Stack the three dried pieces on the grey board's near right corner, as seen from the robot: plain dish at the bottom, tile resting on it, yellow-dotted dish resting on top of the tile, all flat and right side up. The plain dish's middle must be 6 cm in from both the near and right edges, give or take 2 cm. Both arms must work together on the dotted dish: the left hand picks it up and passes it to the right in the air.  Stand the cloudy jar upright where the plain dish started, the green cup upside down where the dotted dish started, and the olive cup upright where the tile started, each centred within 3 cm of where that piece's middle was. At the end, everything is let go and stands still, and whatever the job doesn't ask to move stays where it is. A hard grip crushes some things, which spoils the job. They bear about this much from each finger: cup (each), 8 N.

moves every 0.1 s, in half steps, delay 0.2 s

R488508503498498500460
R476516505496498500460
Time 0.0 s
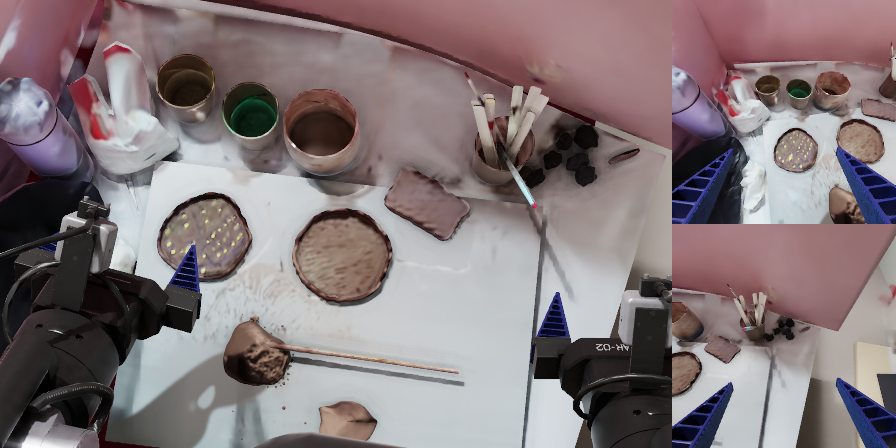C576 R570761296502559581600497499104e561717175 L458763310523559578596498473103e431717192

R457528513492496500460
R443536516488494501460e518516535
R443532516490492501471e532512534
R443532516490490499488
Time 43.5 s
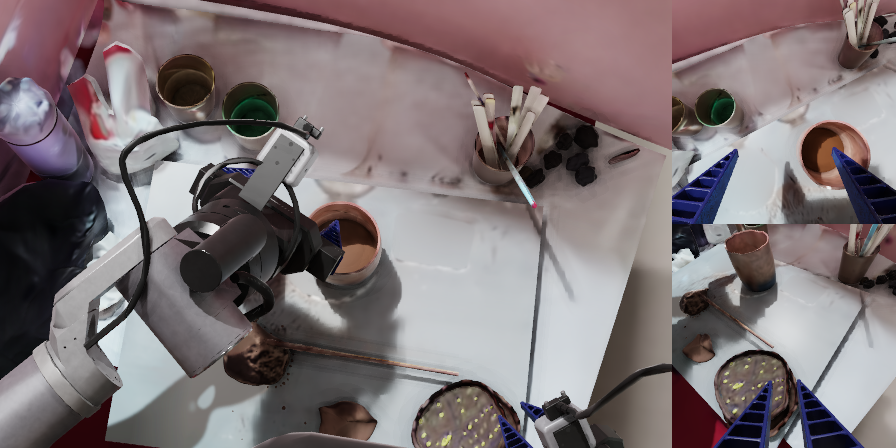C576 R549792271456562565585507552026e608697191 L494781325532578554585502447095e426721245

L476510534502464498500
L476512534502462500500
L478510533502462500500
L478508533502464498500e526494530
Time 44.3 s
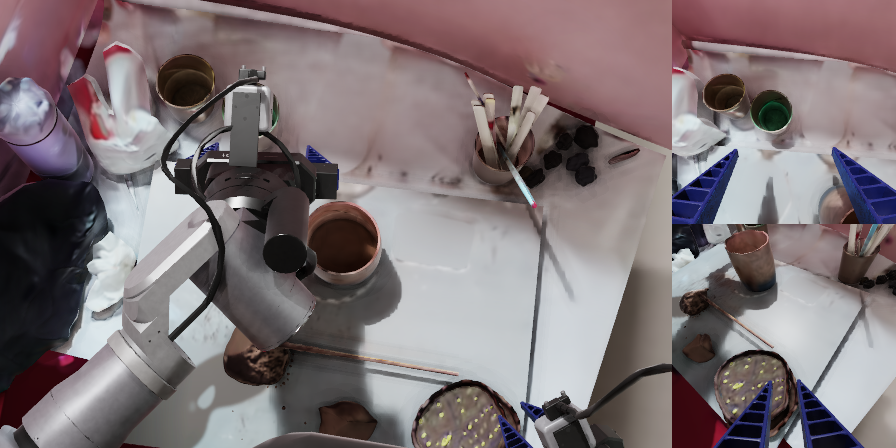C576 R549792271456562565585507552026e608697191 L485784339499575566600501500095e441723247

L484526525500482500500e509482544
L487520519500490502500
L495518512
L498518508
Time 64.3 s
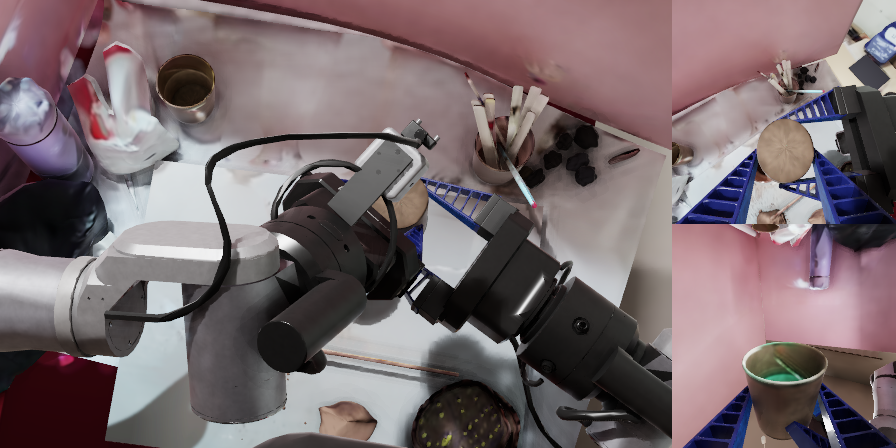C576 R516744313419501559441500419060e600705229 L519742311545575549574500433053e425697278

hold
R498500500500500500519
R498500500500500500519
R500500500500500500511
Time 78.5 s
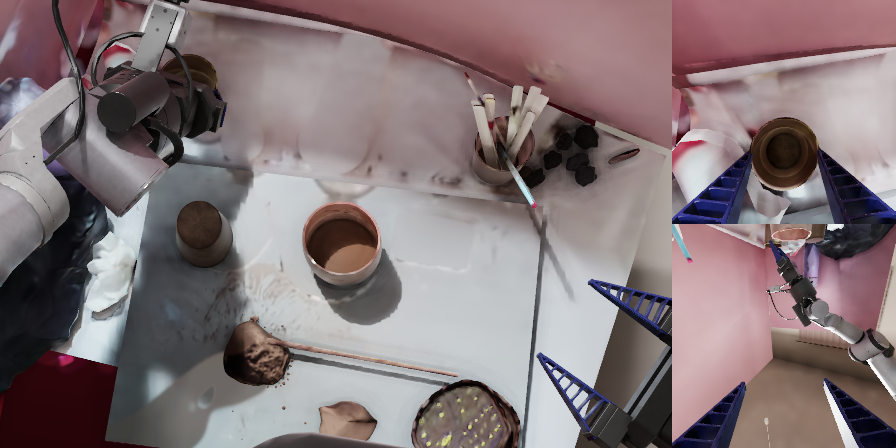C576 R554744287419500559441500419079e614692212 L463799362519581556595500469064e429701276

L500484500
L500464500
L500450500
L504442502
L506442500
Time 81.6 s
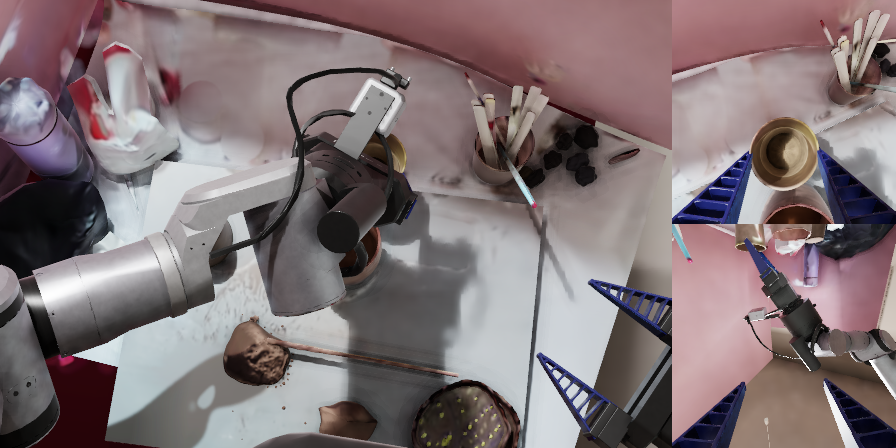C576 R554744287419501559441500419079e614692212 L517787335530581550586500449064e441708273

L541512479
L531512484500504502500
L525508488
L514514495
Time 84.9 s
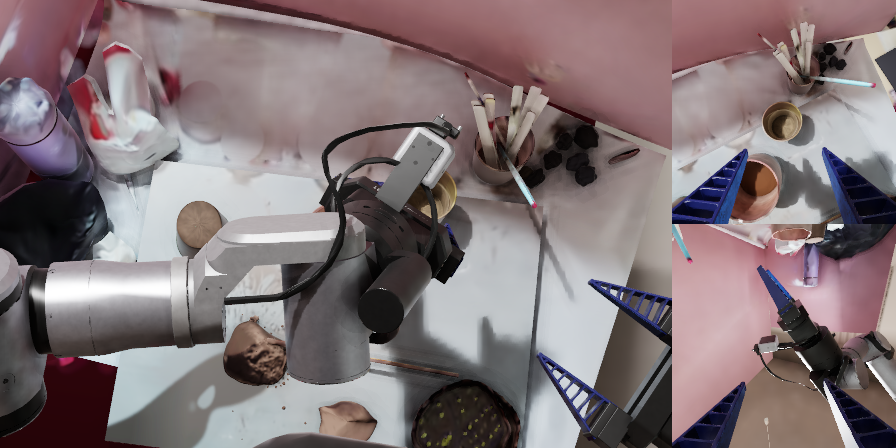C576 R554744287419501559441500419079e614692212 L525773320532581549583500445076e440705276

hold
hold
hold
hold
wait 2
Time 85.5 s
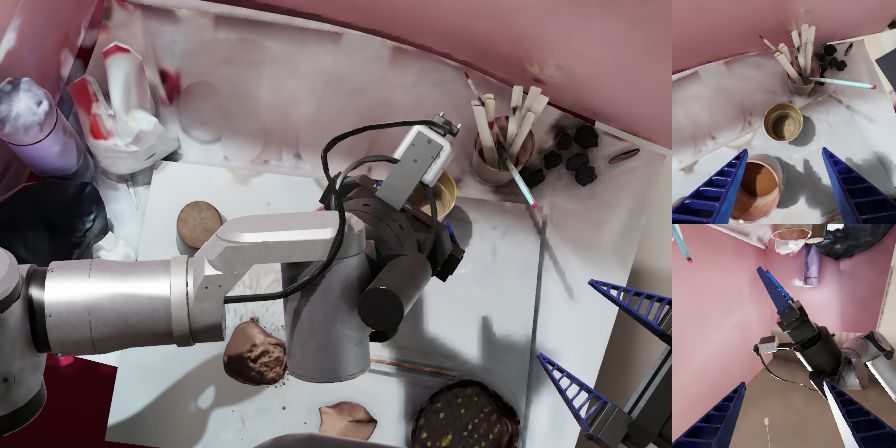C576 R554744287419501559441500419079e614692212 L525772320532581549583500445076e440704276

hold
hold
hold
hold
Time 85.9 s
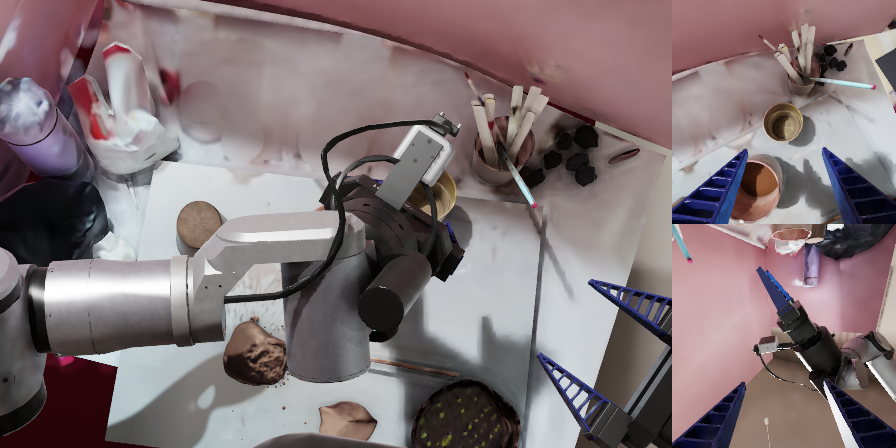C576 R554744287419501559441500419079e614692212 L525772320532581549583500445076e440704276

hold
hold
hold
hold
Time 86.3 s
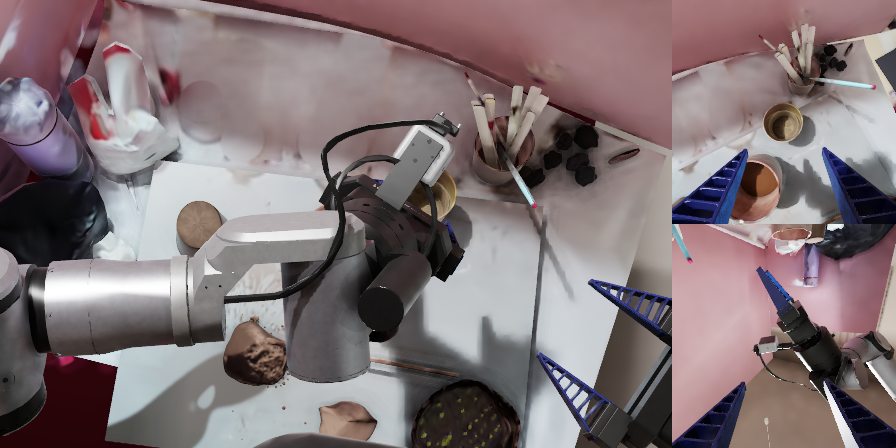C576 R554744287419501559441500419079e614692212 L525772320532581549583500445076e440704276

done
